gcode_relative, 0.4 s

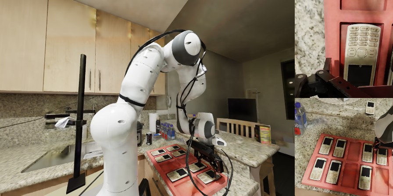R 469 -130 56, -2 0 -100, 30 95 0, 86. Camera -126 -287 467, 65 76 5, 76 -65 -1

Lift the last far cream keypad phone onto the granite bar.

G91 G1 X0.2 Y0.4 Z-13.8 A-0.3 B0.0 C0.3 S85.9
